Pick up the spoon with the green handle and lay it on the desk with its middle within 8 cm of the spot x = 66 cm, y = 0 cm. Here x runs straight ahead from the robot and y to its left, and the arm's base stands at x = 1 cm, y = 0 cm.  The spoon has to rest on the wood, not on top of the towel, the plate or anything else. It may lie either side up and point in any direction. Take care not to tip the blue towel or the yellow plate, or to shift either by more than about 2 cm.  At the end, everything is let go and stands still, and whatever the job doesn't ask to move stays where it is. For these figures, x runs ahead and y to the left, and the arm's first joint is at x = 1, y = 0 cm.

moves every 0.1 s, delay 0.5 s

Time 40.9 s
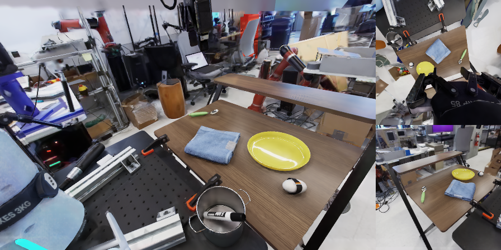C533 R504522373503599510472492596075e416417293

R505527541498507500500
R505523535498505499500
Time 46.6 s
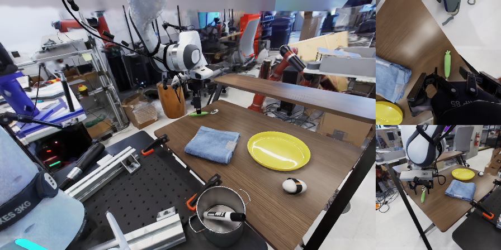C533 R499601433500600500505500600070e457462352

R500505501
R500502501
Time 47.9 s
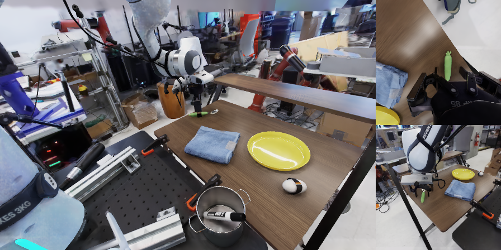C533 R499605434500600500505500600069e458466353

R499500499500500501473
R499499499500500501480
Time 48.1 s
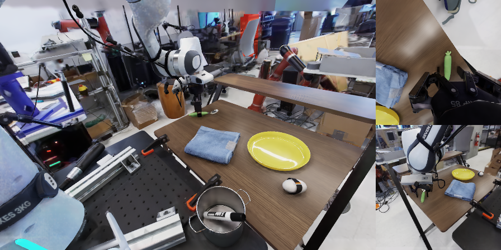C533 R500605434500600500505500600053e458466353

R499499499500500501480
R499499499500500501480
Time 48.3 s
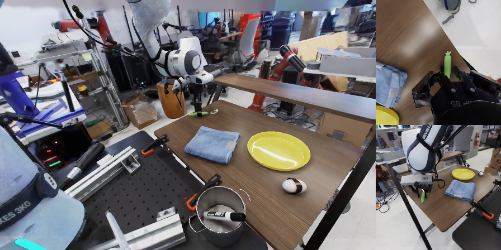C533 R500605434500600500504500600033e457466353

hold
hold
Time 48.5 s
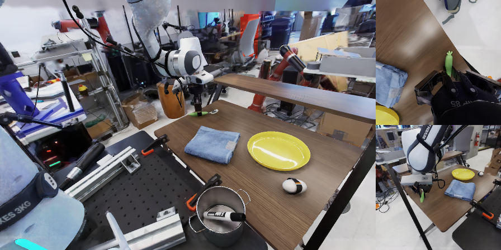C533 R500606434500600500504500600020e457466354

hold
hold
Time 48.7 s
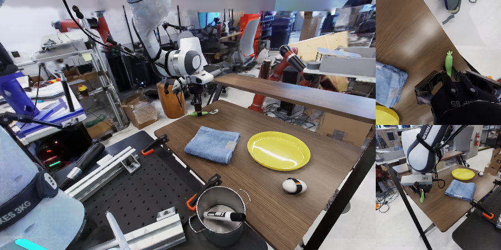C533 R500606434500600500504500600020e457466353

R499493499
R499487499
R499474500
R498462500
R497455499
R496454498
R494464495
R492474493
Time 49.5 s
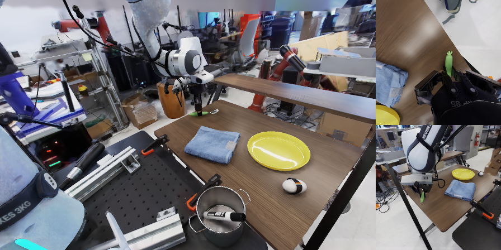C533 R500605434500600500505500600020e457465353

R491485492
R491492493
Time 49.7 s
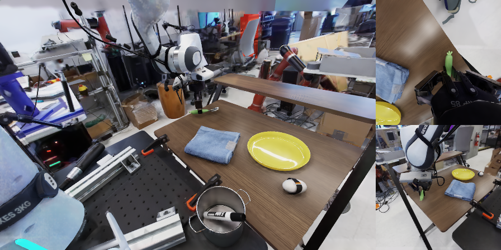C533 R501601435501600500505500600020e457463352

R491495494
R492495495
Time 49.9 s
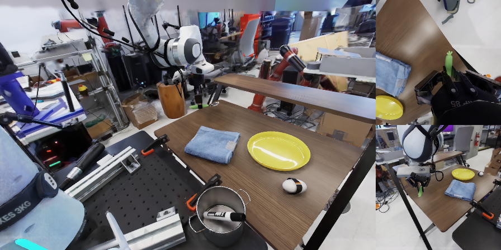C533 R502595436501600500505500600020e456460351

R492495495
R493494496
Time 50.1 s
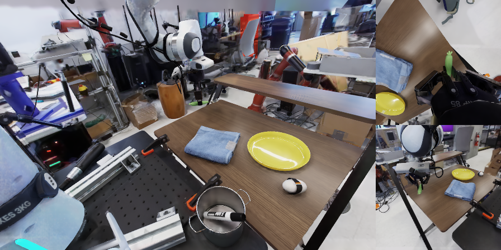C533 R502591435501600500505500600020e455458350

R494494496
R496495497
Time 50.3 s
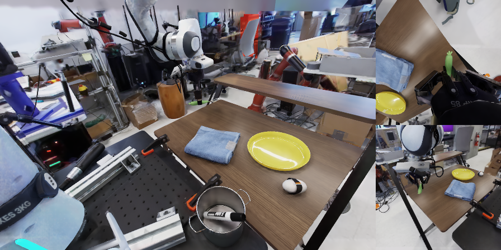C533 R501591435501600499505500600020e455457350

R498497498
hold
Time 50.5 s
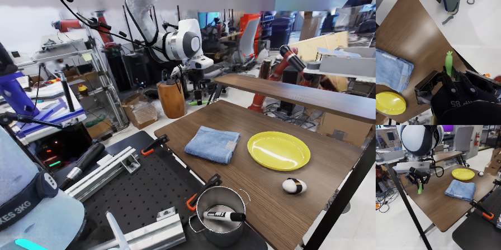C533 R501591435501600499505501600020e455457350

hold
R501502502
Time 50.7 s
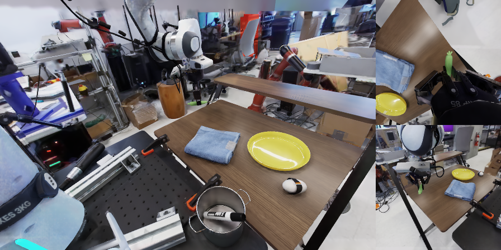C533 R500590434500600499505501600020e455457349

R501502503
R502502503
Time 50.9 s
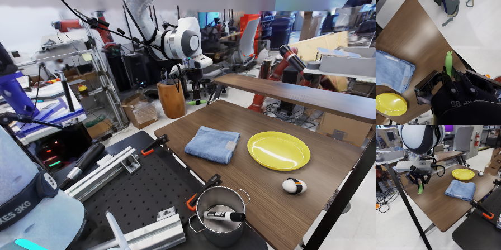C533 R499589434499600500505500600020e455455349

R502502503
R501502502
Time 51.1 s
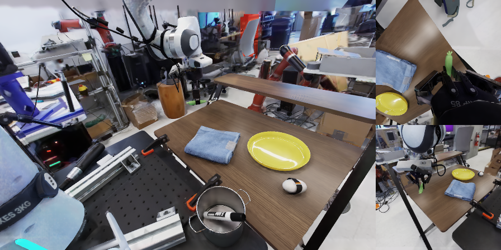C533 R499589433499600500504500600020e455455348

R501502502
R501503501
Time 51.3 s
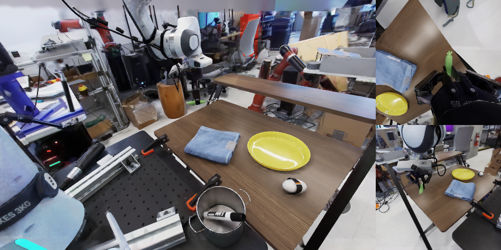C533 R499589433499600500504501600020e455455348

R501503501
R507503496500499500490
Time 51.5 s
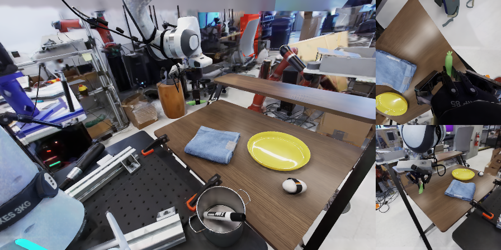C533 R499589433499600500504500600020e455455348

R514502490500498500490
R524501480500497500490
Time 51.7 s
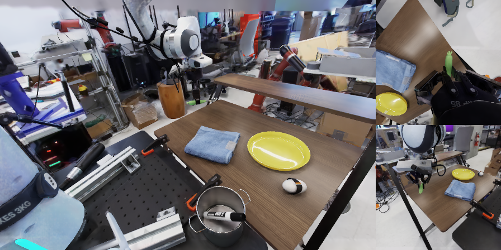C533 R499589434499600500504500600020e455455348

R532501473500497500490
R535500468500497500490
R536499466500496500490
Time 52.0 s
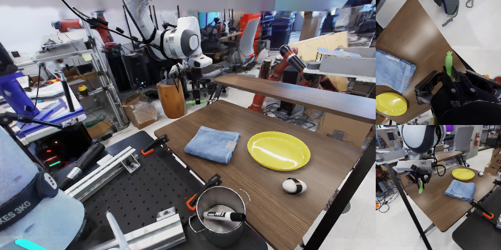C533 R499589434500600500504500600020e455455348

R535497466499496500490
R533495467499496499490
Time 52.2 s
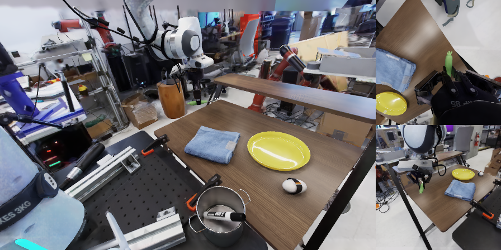C533 R501589432500600500503500600020e456455348

R532494467500496499490
R532494467500496499490
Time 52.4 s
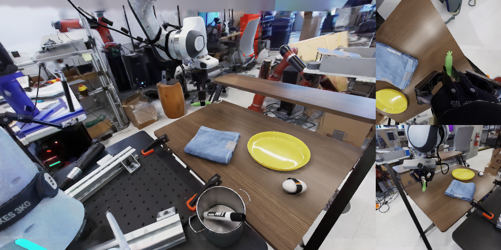C533 R506590428499600500502500600020e458455346

R532494465499496500490
R533495465499496500490
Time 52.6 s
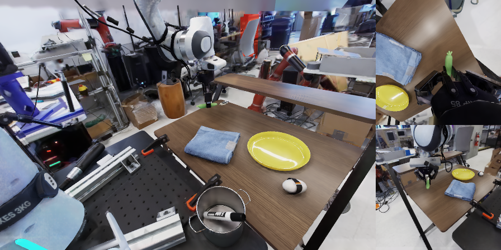C533 R512591423499600500500500600020e460455344

R533497465499496500490
R533498466499496500490
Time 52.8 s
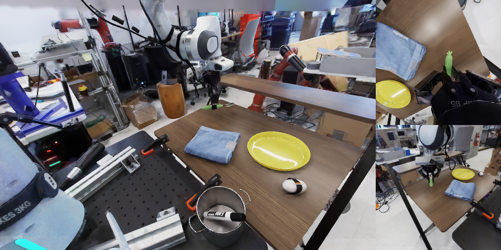C533 R518591419499600500498500600020e462455342

R525509474
R517518482
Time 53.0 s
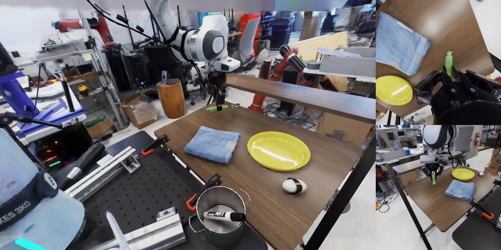C533 R523591414500600501496499600020e464455340

R510524490
R507526495
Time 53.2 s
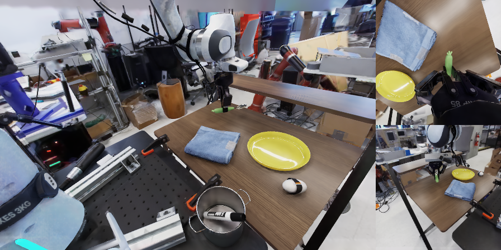C533 R528591409499600501494499600020e467455338

R508524498
R509516500
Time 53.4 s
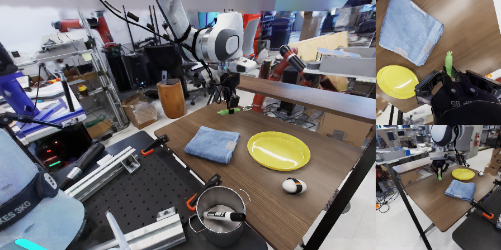C533 R533591404499600501493499600020e468455335

R510512501
R509510502
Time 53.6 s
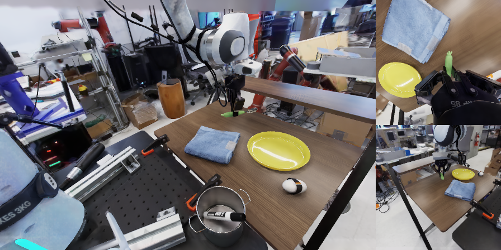C533 R536593400499600500492500600020e470456334

R508510503
R508511503
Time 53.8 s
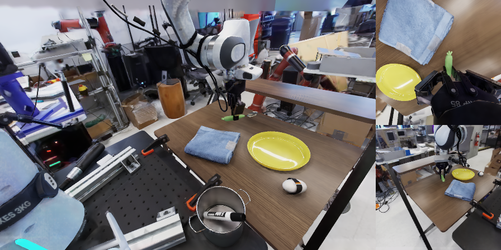C533 R535597399499600500492500600020e471458335

R508511502
R508511502
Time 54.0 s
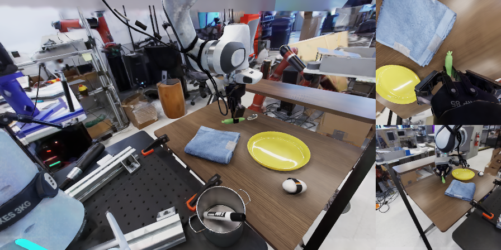C533 R536600399499600500492500600020e472459335

R508509502
R507506502
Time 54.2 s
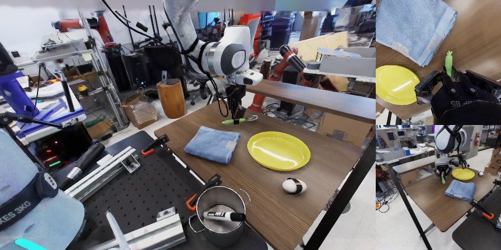C533 R536601399499600500492500600020e472460336

R507503502
R507501502
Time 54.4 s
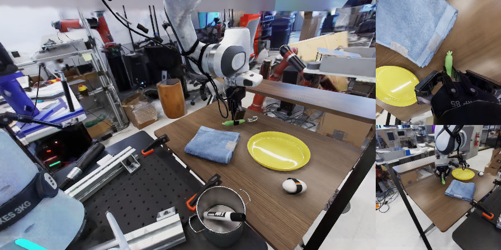C533 R536602399498600500492499600020e473461336

R507501502
R507501502
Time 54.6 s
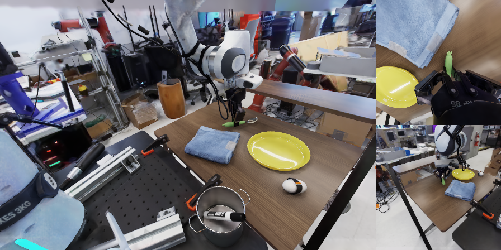C533 R536604399498600500492499600020e473462336

R506501502
R504502501
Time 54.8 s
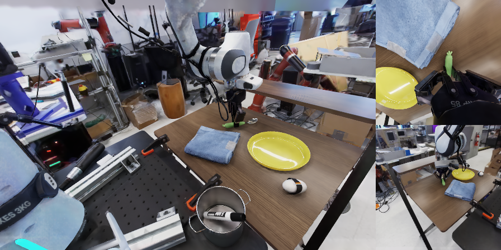C533 R536604399498600501492499600020e473463336

R501501501
hold
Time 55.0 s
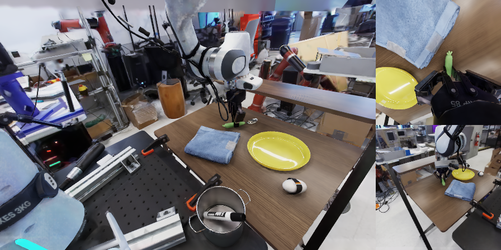C533 R536604399498600501492499600020e473463336

hold
hold
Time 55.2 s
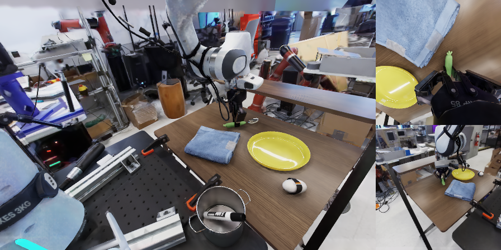C533 R537604399499600501492499600020e473463336

R499499498
R499499498
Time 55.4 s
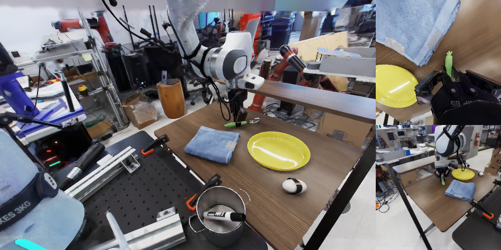C533 R538605399500600501491499600020e474464337

R499499498
R499499499
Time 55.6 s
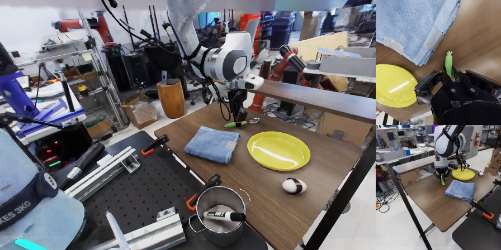C533 R538605399500600500491500600020e473464337

hold
hold
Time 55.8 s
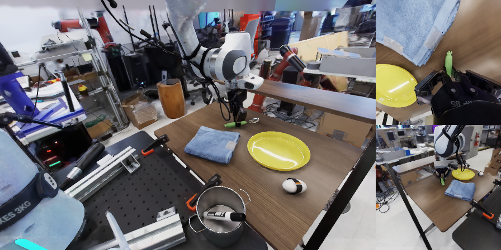C533 R538605399500600500491500600020e473464337

R499499500500500500531
R499499500500500500531
R499499500500500500531
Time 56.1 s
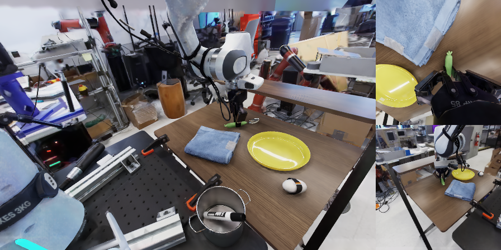C533 R538605399500600500491500600020e473464337

R499499500500500500522
R499499500500500500513
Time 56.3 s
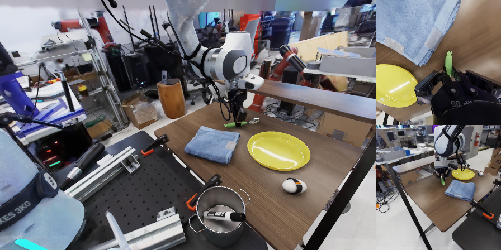C533 R538605399500600500491500600020e473464337

hold
hold
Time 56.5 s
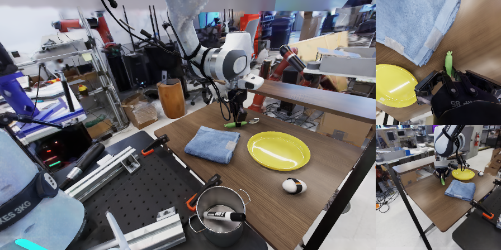C533 R538605399500600500491500600024e473464337

hold
hold
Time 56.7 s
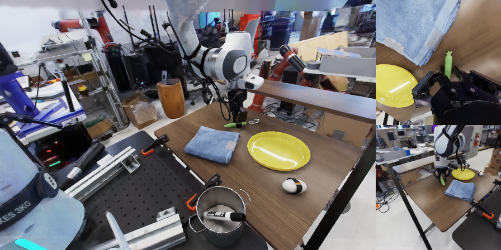C533 R538605399500600500491500600042e473464337

hold
hold
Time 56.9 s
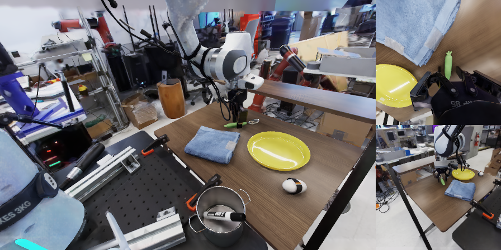C533 R538605399500600500491500600051e473464337

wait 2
R499490499
R499481499
R496464497
R492450495
R485442490
R479438486
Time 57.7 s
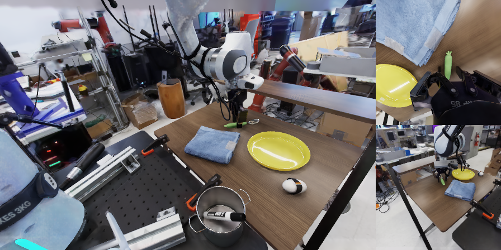C533 R538605399500600500491500600051e473464337

R478450484
R479463484
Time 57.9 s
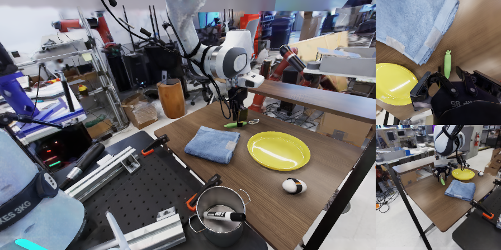C533 R539603400500600500491500600051e473462337

R484481487
R489493491
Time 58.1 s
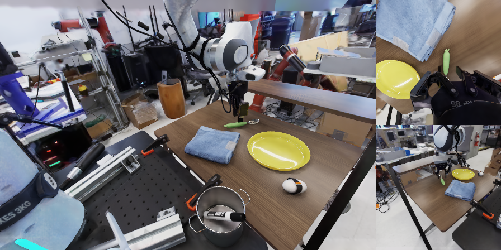C533 R539596400500600500491500600051e471458336

R492501494
R495503497
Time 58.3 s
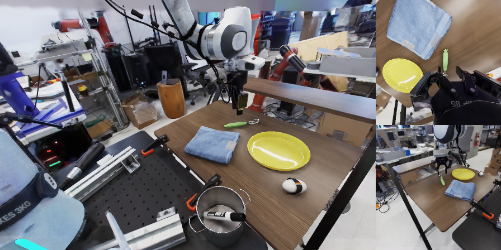C533 R537587399500600500491501600051e468452333

R497502498
R498501499
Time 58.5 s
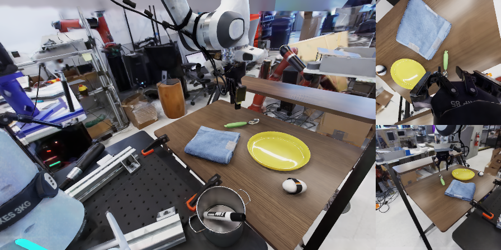C533 R535580397501600499491501600051e465447331

hold
hold
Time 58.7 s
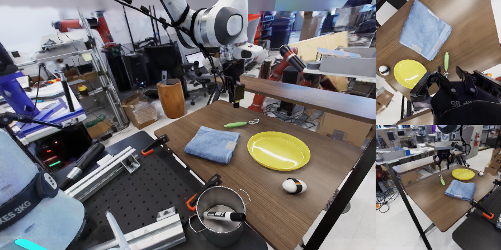C533 R534579396500600499491501600051e464445330

hold
hold
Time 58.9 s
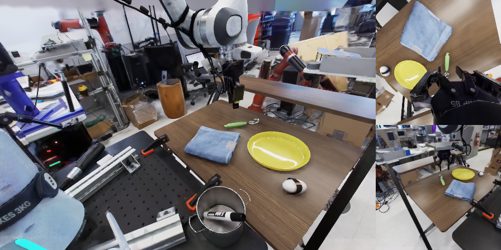C533 R533579396500600499491501600051e463445330

hold
hold
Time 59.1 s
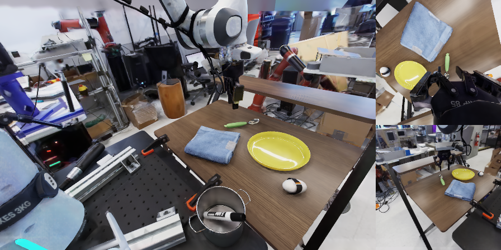C533 R533580396499600499492501600051e463445330

hold
hold
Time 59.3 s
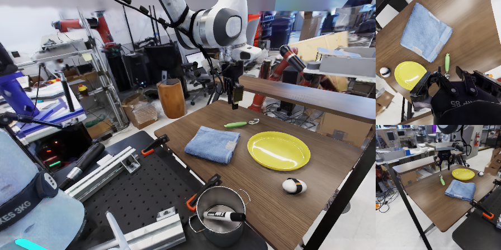C533 R532580395499600499492501600051e463445330

hold
hold
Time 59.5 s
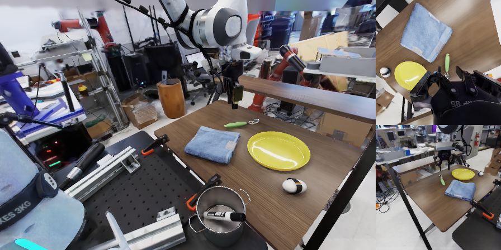C533 R532580395499600499492501600051e463445330

hold
hold
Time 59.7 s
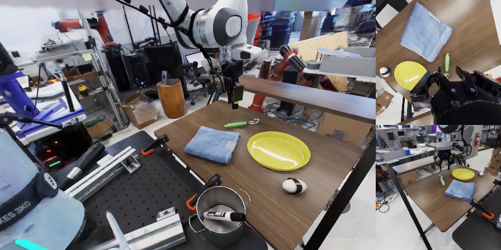C533 R533579395499600499491501600051e463445330

hold
hold
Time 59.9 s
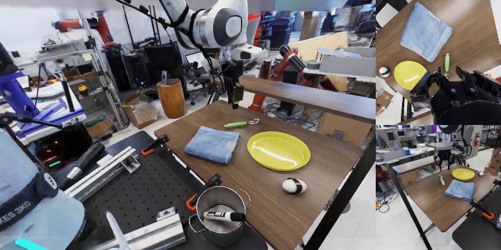C533 R533580395500600500491500600051e463445330

hold
hold
